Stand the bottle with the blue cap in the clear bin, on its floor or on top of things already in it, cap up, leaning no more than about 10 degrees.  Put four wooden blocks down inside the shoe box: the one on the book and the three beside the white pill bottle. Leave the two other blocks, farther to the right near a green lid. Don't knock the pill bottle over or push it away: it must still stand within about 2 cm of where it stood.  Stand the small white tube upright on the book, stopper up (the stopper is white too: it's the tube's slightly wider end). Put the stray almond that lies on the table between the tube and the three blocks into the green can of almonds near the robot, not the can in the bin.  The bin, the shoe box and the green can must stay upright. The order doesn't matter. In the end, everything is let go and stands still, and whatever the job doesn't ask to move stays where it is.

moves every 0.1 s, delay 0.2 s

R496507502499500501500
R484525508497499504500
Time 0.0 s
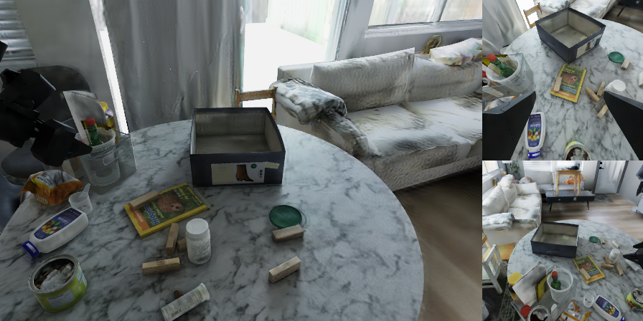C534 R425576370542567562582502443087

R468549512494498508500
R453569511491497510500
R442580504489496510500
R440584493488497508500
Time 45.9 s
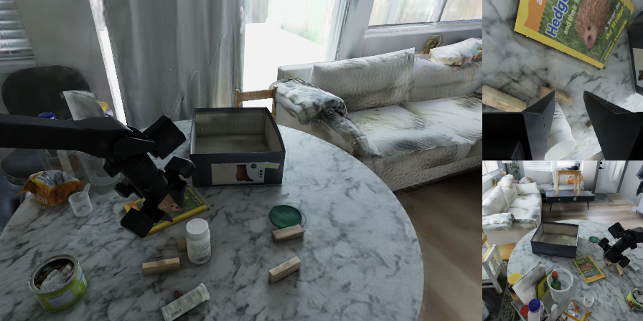C534 R463629373528593523542467585035

R488508474488480502500
R487508476489481503500
R487507478490482503500
R488506479491482503500
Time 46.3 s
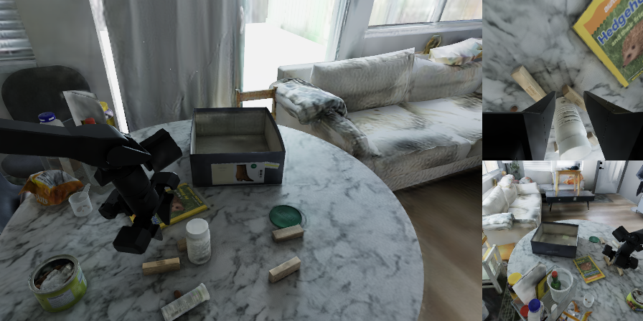C534 R458632362520597514516482597035

R489505480492483503500
R489504482494485503500
R490504485495487502500
R491504487495489502500
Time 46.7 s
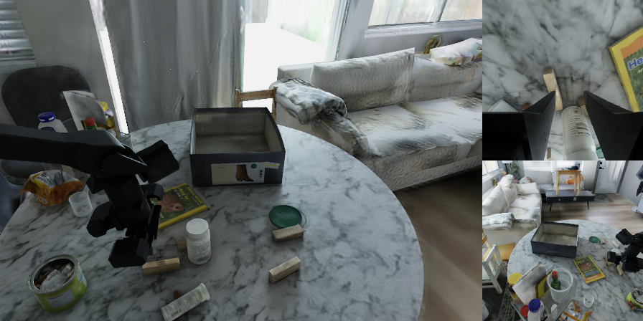C534 R454634354513599508494493600035

R492503489496491502500
R493502491497492502500
R495501493498494502500
R497501496498497501500
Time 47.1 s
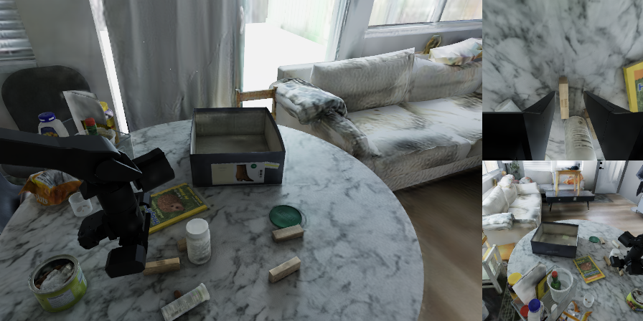C534 R451635350510599505482497598035

hold
hold
hold
hold
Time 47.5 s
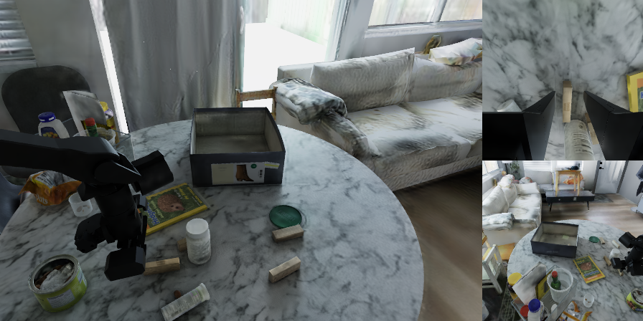C534 R450635349509600504478498597035

hold
R501509500
R502526500
R502531499
R501519499
R501505500
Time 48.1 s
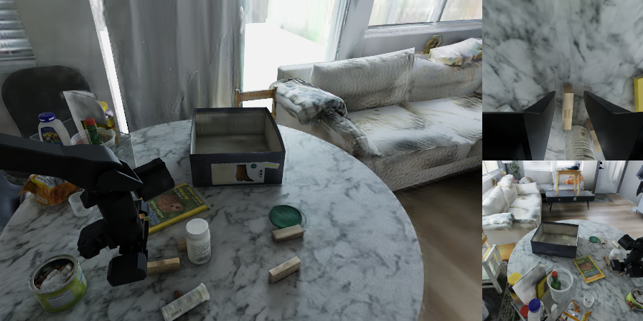C534 R450641349509600504478498598035

hold
hold
hold
R500500501500501500465
R500500501500501500465
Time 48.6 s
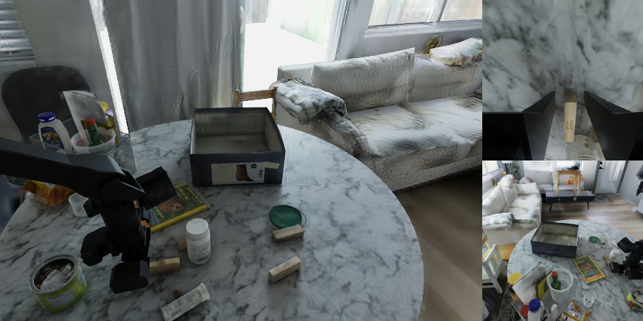C534 R451643349509600504478498598035

R500500500500500500479
R500500500500500500490
R500500500500500500490
R500500500500500500490
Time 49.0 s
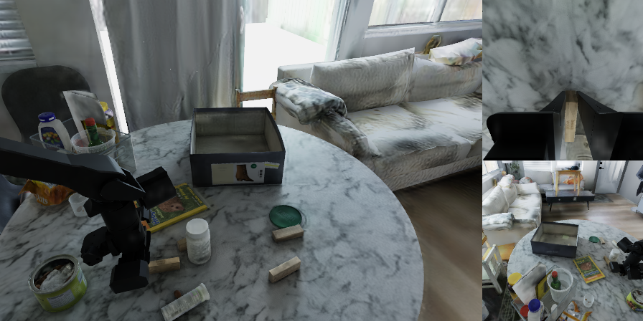C534 R451643349509600504478498598011

R500487500501501500490
R500474500501503499490
R500464500505509496490
R500461500507515495490
R500460500509517494490
R500459500509517495490
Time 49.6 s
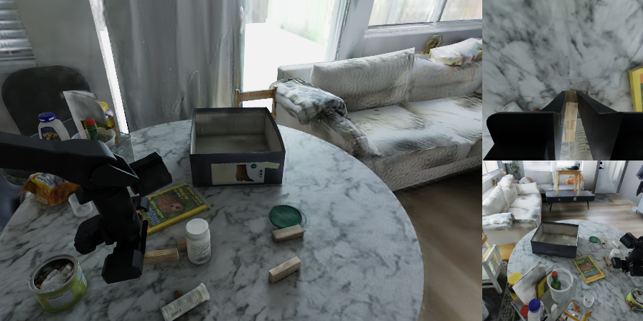C534 R451631349514599508489494599011

R500465500508514496490
R500471500507512497490
R500485500503506498490
R500495501
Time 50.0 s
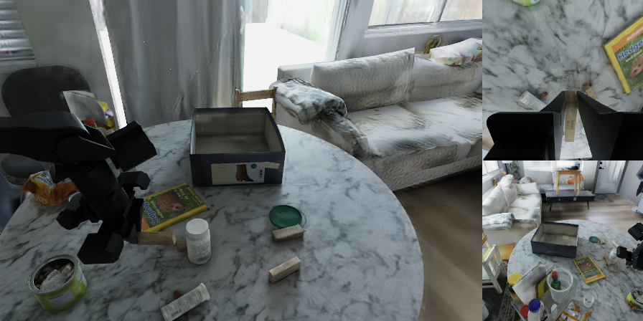C534 R451618349522597514509484598011

R500500500
hold
R501499501501501500490
R505498506503503499490
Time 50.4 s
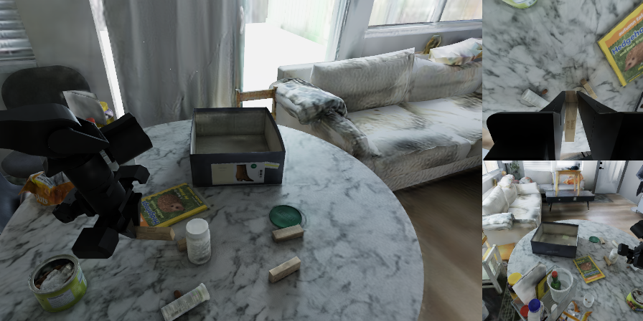C534 R451616349523596514511483598011

R509496515505505498490
R513494523507508497490
R517493530509510497490
R520492535512513497490
R521490542514514497490
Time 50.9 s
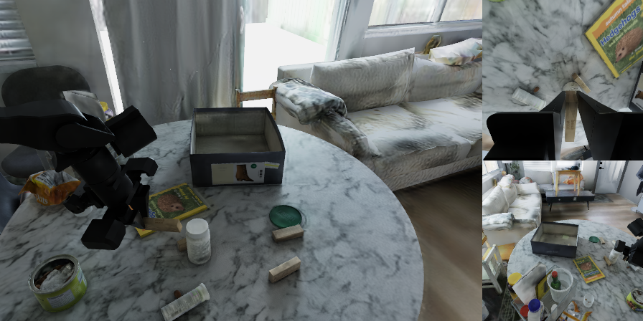C534 R455615356527594519518476595011

R521489547516515497490
R521488551518516498490
R519487555521517499490
R517486557522516501490
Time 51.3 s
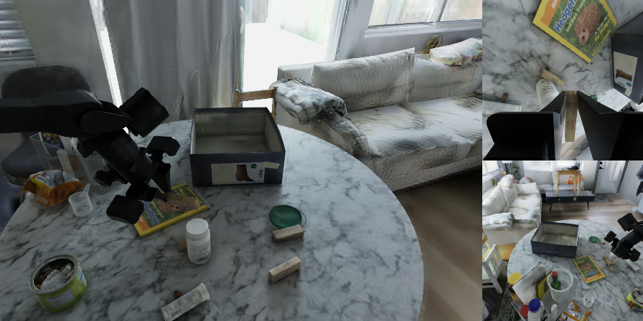C534 R463611373536588530535458584011

R514485559523515502490
R511485559524515503490
R507485559525514505490
R504485558525513506490
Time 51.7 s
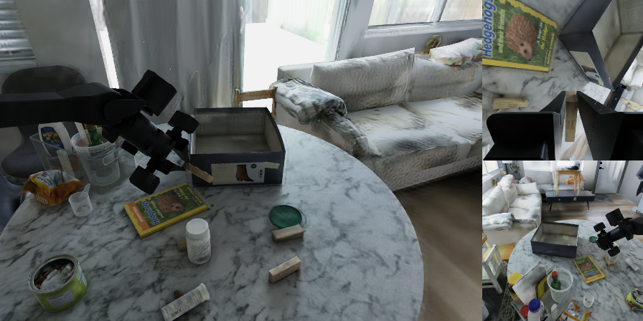C534 R469607397544578545552437558011

R501485555524512507490
R498486552524510508490
R495488547522508508490
R494488542520507508490
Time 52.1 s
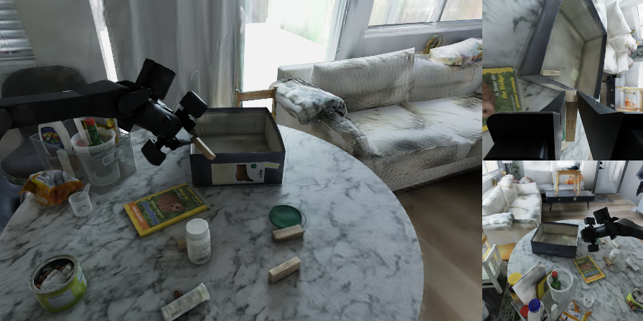C534 R470601423548562562567428520011

R493489537518505508490
R493491530516504507490
R494493524513503506490
R495496517509502505490
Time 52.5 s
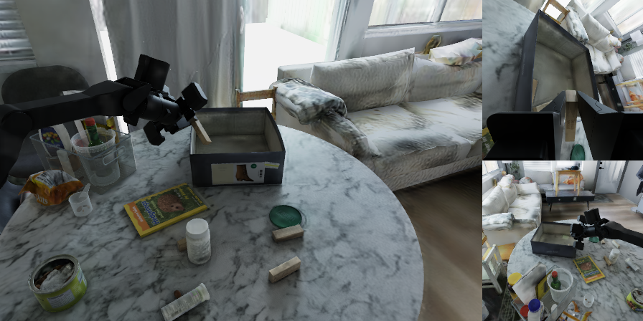C534 R468597436548552571574433499011

R497496510506502503490
R498498505
hold
hold
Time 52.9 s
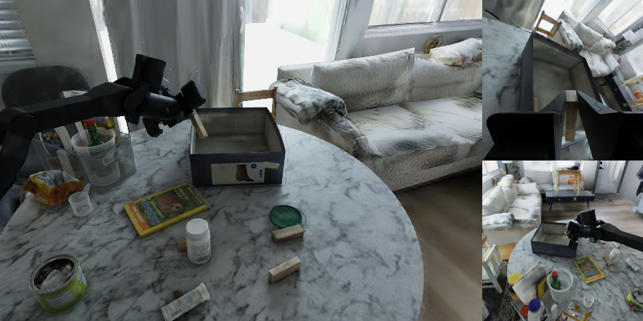C534 R466596443547546575578438489011

hold
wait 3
R501501500500500501490
R504506500502503505490
R507514500505507511490
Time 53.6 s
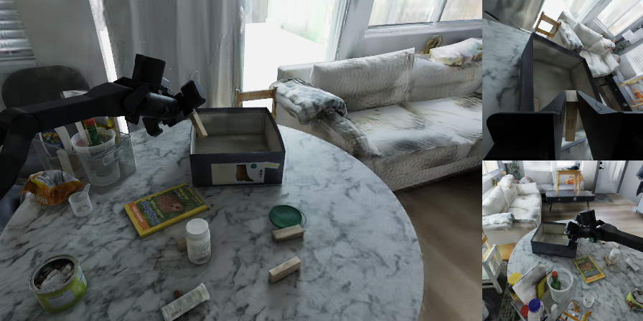C534 R466596443548546575578438489011

R511521499508510516490
R513524499510512519490
R514526498511514521490
R515528498512515522490
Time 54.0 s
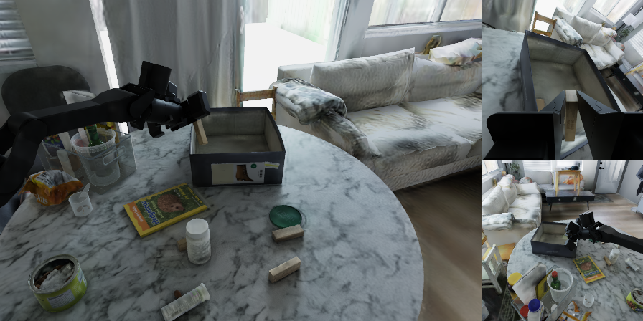C534 R470602442549549573585455473011

R515528498512515521490
R514525497511514519490
R511522497510512517490
R508516498508509513490
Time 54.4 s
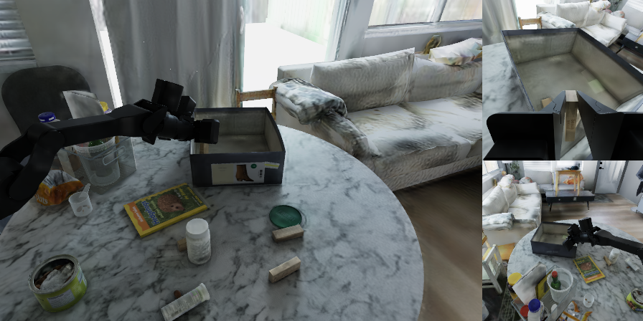C534 R476613441549552569585486449011

R505511499504506508490
R502505500502503503490
hold
hold
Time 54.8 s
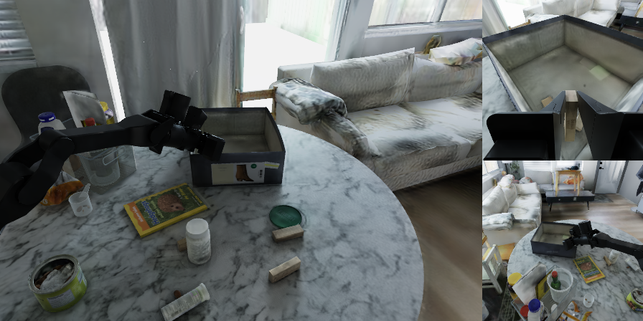C534 R479618441550553568581500441011

hold
hold
R500501499499500500516
R499500500499500500516
R498489494500500500515
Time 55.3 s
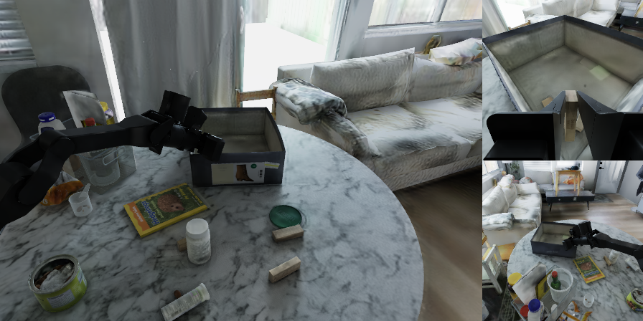C534 R479618441550553568580500441011

R495477489
R492472475495498496500
R490471466490495492500
R491478467489494491500
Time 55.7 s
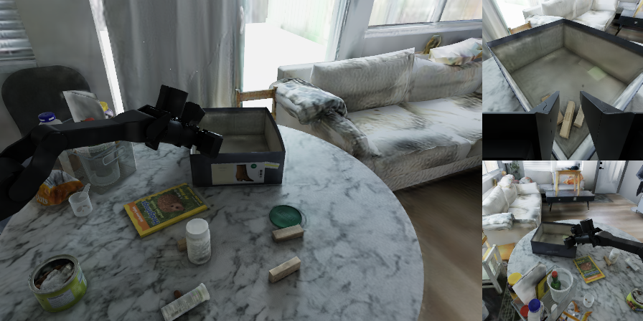C534 R477612438550554568580500441025

R493482473490495492500
R496491485495498496500
R498497495
hold
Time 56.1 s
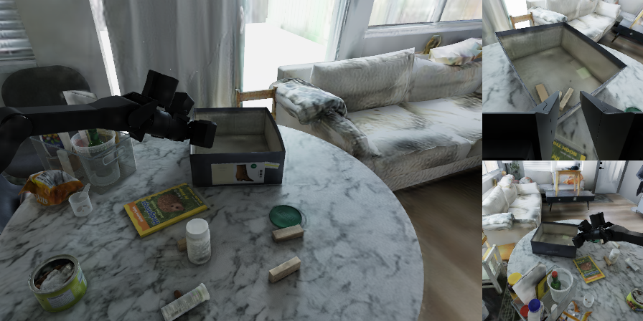C534 R475603426551556565584484448025

hold
hold
R500500500499499500500
R500500499498498499500
R500502497497498497500
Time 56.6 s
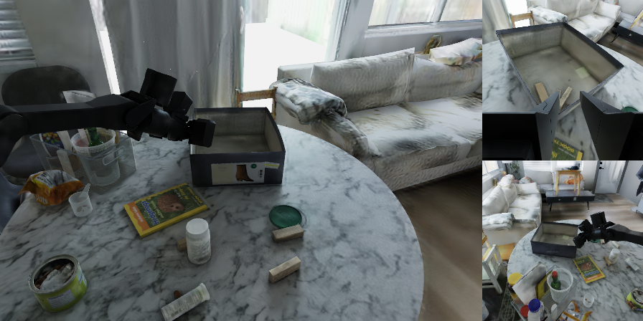C534 R474603426551557564584483448025

R501504495495497496500
R501505494493496495500
R502505492492495494500
R502507491491494493500
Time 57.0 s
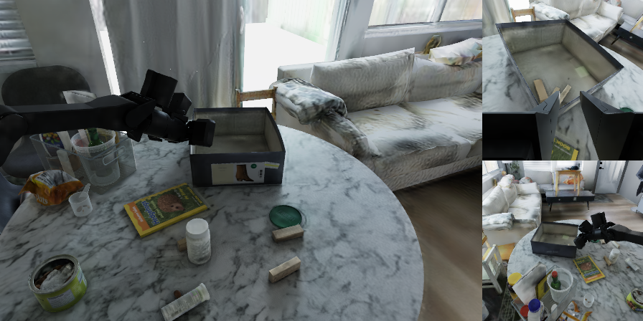C534 R474604424551558564585478452025

R502508489489493492500
R502509488488492491500
R502509487487491491500
R502509485486490490500
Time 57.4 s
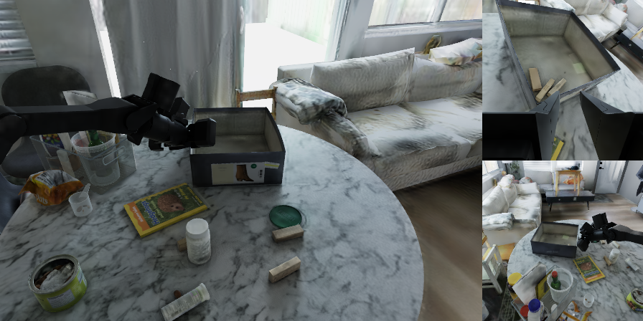C534 R475607420551560561586464464025

R502510484485489489500
R501511483484488489500
R501511483483487489500
R501511482483487489500
